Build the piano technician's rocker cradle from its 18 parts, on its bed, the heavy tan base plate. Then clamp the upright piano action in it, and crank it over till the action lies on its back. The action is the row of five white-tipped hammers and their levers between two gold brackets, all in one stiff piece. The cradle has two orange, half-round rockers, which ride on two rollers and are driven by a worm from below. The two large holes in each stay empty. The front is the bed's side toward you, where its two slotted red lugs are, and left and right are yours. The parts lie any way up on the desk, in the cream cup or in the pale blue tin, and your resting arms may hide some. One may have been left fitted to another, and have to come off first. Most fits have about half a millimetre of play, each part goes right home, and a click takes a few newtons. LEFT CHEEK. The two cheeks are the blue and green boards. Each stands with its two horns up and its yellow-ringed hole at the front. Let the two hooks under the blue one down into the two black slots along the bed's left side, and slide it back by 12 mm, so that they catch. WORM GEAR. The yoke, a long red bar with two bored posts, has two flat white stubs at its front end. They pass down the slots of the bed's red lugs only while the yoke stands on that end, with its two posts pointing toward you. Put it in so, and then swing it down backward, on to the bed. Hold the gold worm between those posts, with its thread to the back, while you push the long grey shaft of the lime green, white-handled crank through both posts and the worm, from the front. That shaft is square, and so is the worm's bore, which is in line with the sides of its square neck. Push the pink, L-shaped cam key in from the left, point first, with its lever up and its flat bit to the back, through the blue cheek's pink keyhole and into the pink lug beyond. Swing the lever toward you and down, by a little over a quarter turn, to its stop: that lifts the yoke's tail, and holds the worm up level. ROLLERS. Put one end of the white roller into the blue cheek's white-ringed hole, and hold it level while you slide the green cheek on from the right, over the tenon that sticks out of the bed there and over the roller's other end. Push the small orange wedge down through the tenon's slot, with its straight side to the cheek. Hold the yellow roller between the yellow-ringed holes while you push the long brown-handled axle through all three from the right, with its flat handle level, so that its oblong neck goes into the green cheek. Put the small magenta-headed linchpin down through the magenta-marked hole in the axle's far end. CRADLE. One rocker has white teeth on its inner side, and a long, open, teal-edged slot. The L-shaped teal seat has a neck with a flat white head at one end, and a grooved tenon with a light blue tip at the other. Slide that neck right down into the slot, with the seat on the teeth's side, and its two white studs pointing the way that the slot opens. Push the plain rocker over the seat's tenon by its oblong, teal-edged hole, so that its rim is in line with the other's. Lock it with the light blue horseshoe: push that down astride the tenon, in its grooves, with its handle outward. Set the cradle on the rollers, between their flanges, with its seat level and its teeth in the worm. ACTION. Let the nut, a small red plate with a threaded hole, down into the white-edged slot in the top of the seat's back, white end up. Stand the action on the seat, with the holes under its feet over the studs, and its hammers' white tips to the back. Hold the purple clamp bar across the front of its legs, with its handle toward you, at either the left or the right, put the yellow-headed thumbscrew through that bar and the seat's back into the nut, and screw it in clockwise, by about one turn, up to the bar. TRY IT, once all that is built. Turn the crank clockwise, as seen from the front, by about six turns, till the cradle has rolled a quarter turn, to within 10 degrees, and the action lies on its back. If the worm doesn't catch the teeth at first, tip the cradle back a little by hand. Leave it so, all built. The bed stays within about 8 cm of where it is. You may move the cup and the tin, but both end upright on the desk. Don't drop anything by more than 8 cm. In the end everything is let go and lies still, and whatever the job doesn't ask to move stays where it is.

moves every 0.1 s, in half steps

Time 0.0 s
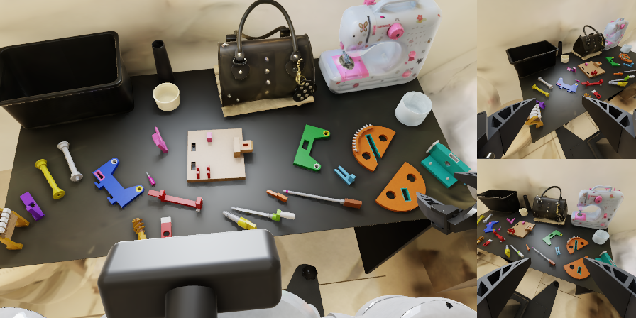C559 R591646321463559572590502544089e594613200 L388645306525560576595500468090e410645201

Le495478480
Le492454461
L498504496e489440455
L500506496e488436457
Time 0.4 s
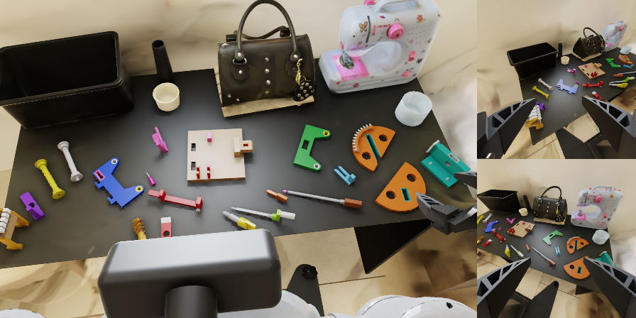C559 R591646321463559572590502544089e594613200 L388644307525559577595500469090e409637195

L500508496e490434461
L500508494e490432465
L498506496e490424465
L496504498e488414467
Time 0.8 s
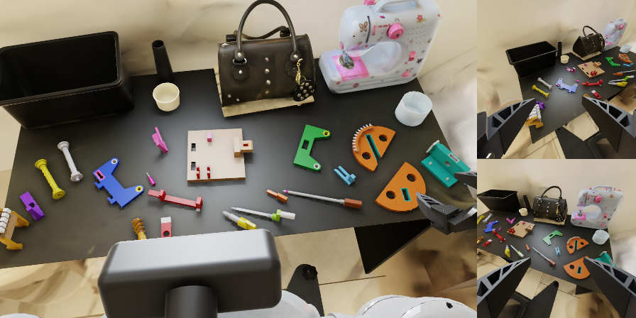C559 R591646321463559572590502544089e594613200 L388645306526559576595500468090e407626189

Le488408469
Le489404473
Le489400479
Le489398485
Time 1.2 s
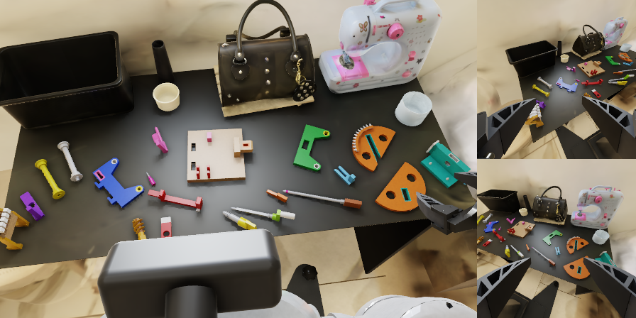C559 R591646321463559572590502544089e594613200 L388645306525560576595501468090e406613185

Le490398491
Le492424496
L498500504
L500494508
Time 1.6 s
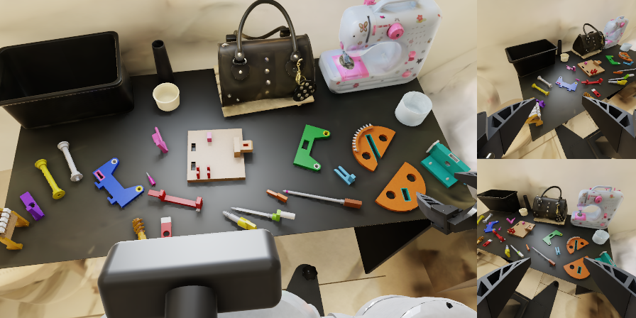C559 R591646321463559572590502544089e594613200 L388645306525561575595500468090e405604184

L500494506
hold
hold
hold
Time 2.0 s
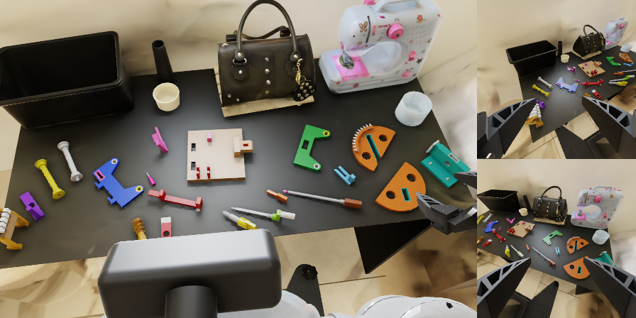C559 R591646321463559572590502544089e594613200 L388645306525560576595500468090e405602184

hold
hold
hold
hold
L512510509496500502500
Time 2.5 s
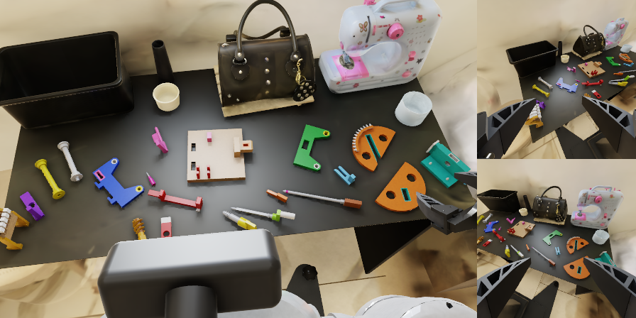C559 R591646321463559572590502544089e594613200 L388645307525560576595501469090e404602185

L523518519492500504500
L552538539482502505500e460534532
L571554554476502505500e437548555
L588550573478506507500
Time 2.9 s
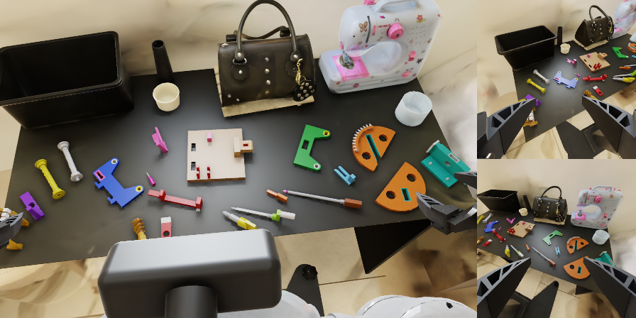C559 R591646321463559572590502544089e594613200 L397654315520572566596500471090e395607194

L592556573473506509500
L596558572473508509500e406526639
L598558574473508509500e413500663
L590552573475508509500
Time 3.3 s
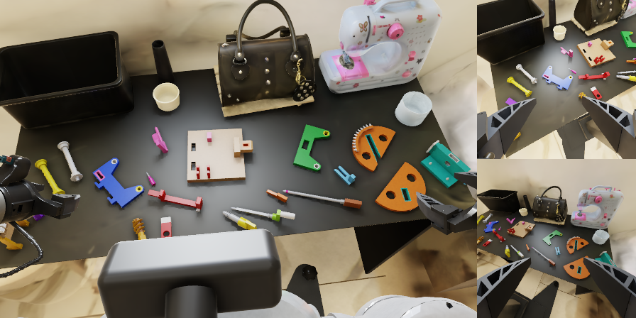C559 R591646321463559572590502544089e594613200 L414667329517585551595499470090e378608220

L580554565473506511500
L559540547479506509500
L540528528486506505500
L517516515494502504500
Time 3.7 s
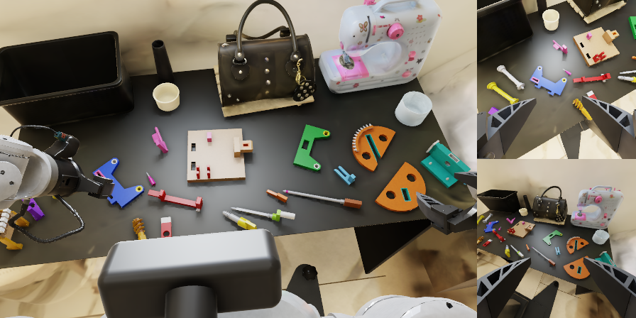C559 R591646321463559572590502544089e594613200 L425674338514591540595499468090e372598246

L504508502
L498504498
L498504498
L498502498
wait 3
Le500500500
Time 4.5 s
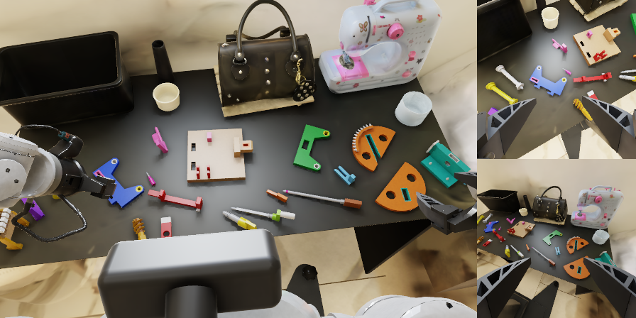C559 R591646321463559572590502544089e594613200 L425675338514591539594500467090e373598248

L498500500e500500498
L496500500500498498500e500500496
L494500500e500500494
L490500501500496498500e500500494
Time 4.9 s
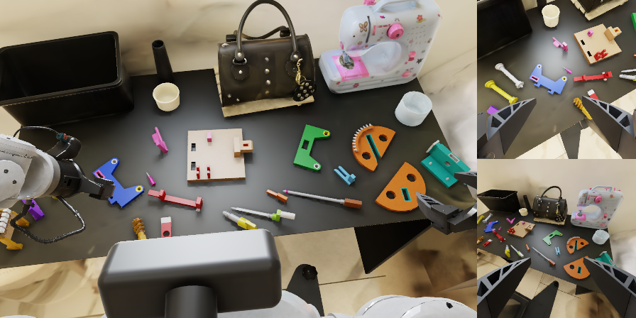C559 R591646321463559572590502544089e594613200 L424675337514591538595499468090e372598247

L490498503500494498500e500500494
L490500501500494498500e500500492
L488500501502494496500e501502490
L488500501502494496500e499502488
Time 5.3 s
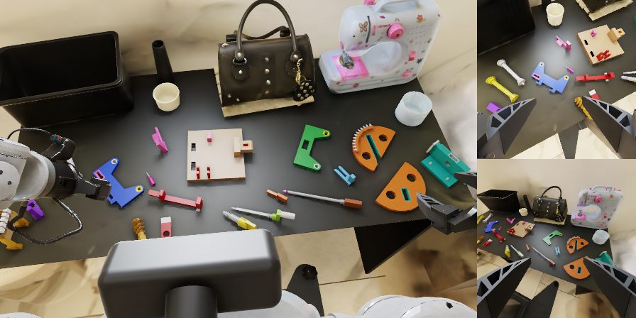C559 R591646321463559572590502544089e594613200 L422676337514591538596497472090e372598246

L490498505502492496500e501502490
L492498506502492494500e500504492
L492502504500492492500e501506488
L494504502500492492500e501508490
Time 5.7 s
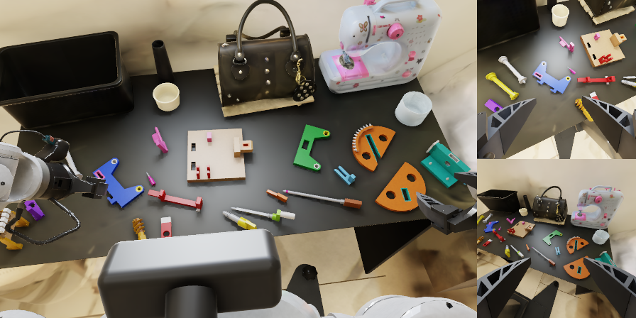C559 R591646321463559572590502544089e594613200 L420676337516590539597493477090e372600243

L498504504500492492500e501510490
L504506502501492490500e501514490
L506508502501494490500e501520490
L512508505501494488500e501526490
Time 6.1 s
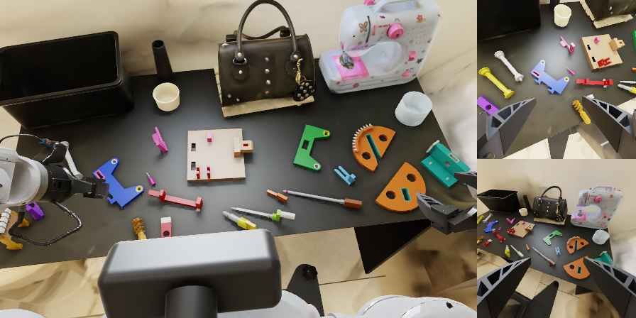C559 R591646321463559572590502544089e594613200 L421679337521589540597486482090e372600242

L515502511503496488500e502532492
L521500513503496488500e502540494
L526506509503498488500e502550496
L538522500497500484500e504562496
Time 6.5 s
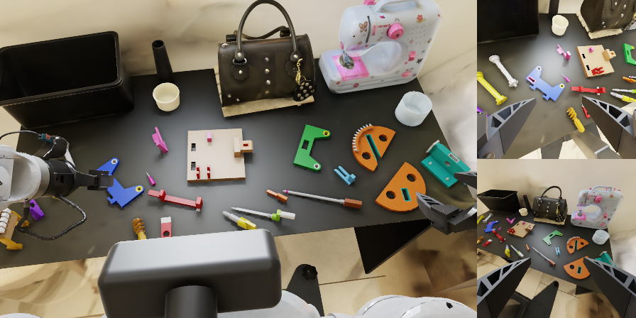C559 R591646321463559572590502544089e594613200 L425677341526586544596479484090e372600244

L546528497495500482500e506572500
L556528499495502482500e506580504
L554524497497506488500e508586502
L552508507501506490500e508592502
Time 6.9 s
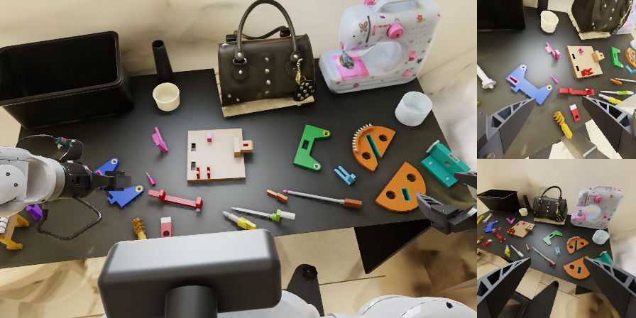C559 R591646321463559572590502544089e594613200 L435680342536583542593469482090e373600249

L554506509499508490500e510596503
L554504509499508490500e510598505
L554504509500510492500e510600503
L552504507500510494500e510600503
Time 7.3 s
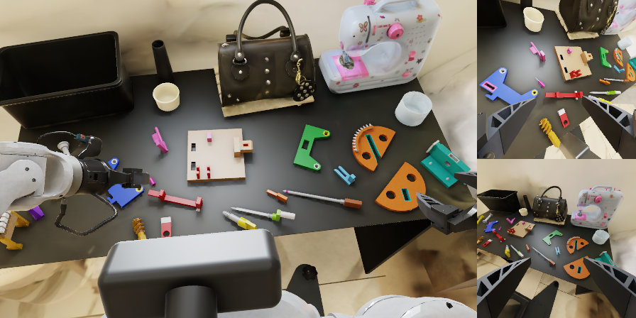C559 R591646321463559572590502544089e594613200 L444681343543581540590463478090e373600255

L550504507500510496500e510598505
L546502505500512498500e510594505
L540502504500512500500e510588505
L534504504500512502500e508580504
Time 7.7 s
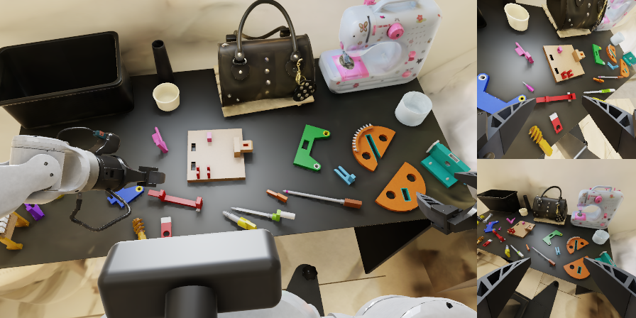C559 R591646321463559572590502544089e594613200 L453681345547580536588462470090e375600263

L528504504500512506500e508570506
L520504505500510508500e506558506
L510502507502508508500e504544506
L502504506502508508500e502530504
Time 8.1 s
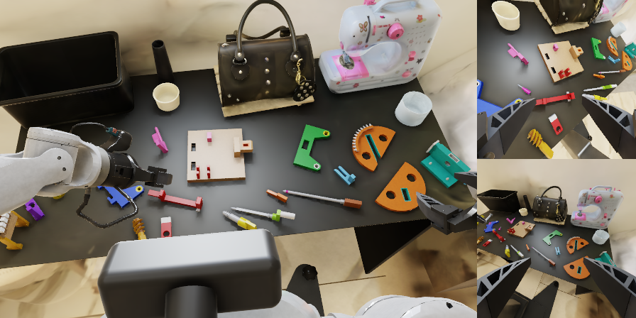C559 R591646321463559572590502544089e594613200 L456682346545583533587467464090e376600268

L492504508501508510500e504516506
L485502509501506512500e503498510
L477500511501502512500e503482510
L471498512503502512500e505466512
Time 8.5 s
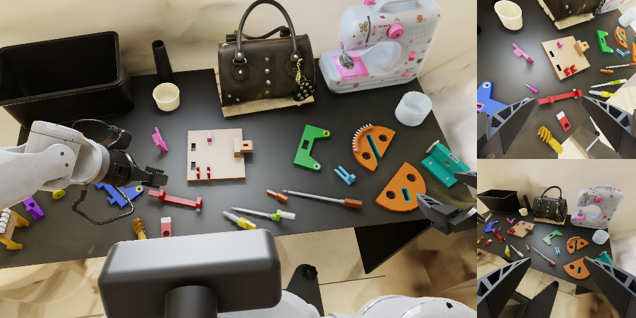C559 R591646321463559572590502544089e594613200 L452684346539587532589474462090e377598270

L463494516505502514500e505458510
L459490518505500514500e508456508
L455488519505498514500e508458504
L453486519503498514500e506460502
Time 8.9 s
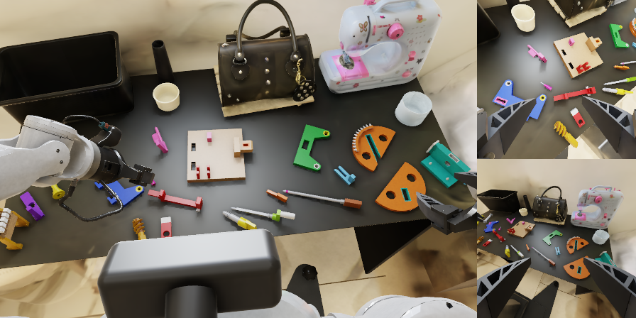C559 R591646321463559572590502544089e594613200 L443683349530590533591484462090e378589271

L453486517503498512500e506462498
L451486513503496512500e506462496
L451484513505496512500e504466492
L455482515505496510500e504470492
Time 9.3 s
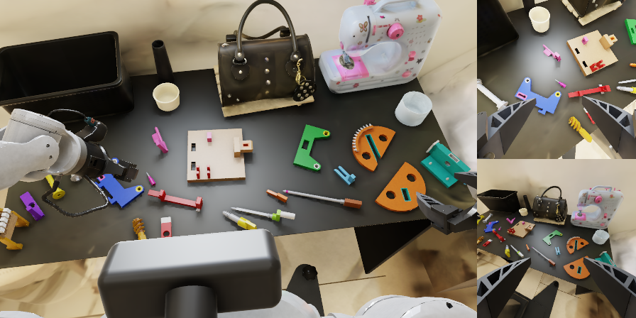C559 R591646321463559572590502544089e594613200 L433682351521591535593492464090e379583270

L459484514504496508500e504474492
L463486510504496506500e504476494
L469488508504496506500e504480494
L476488507502496506500e502484494
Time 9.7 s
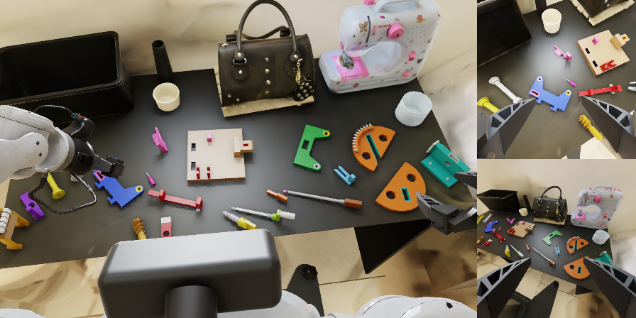C559 R591646321463559572590502544089e594613200 L426680352516591537594497467090e380579269

L484490505e502488496
L490494503e502492498
L496496502e500496498
hold
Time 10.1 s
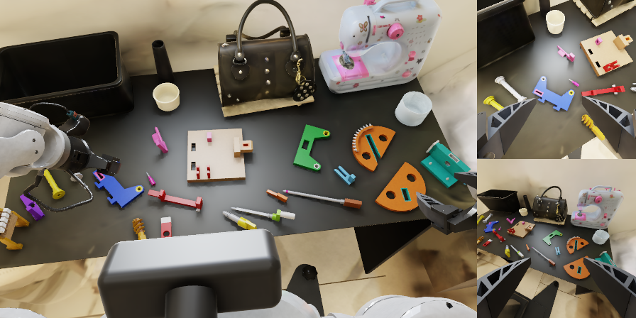C559 R591646321463559572590502544089e594613200 L424679353515592538595498467090e380577269

hold
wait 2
L504508500498504508485
L508516500491508514485
L522538499476522529475
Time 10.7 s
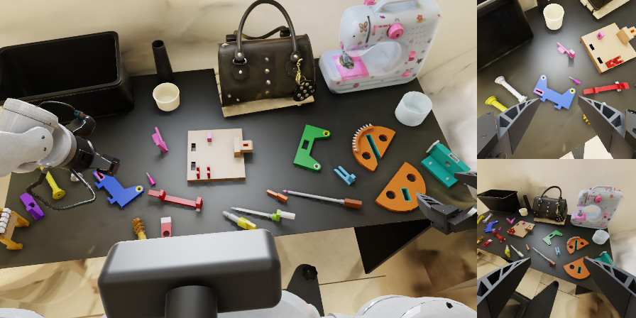C559 R591646321463559572590502544089e594613200 L425681352509594532593504463072e386575276

L532558502466532542483
L548576503451544549475
L554590501439550555483e713524672
L558590505435550548486e728570645
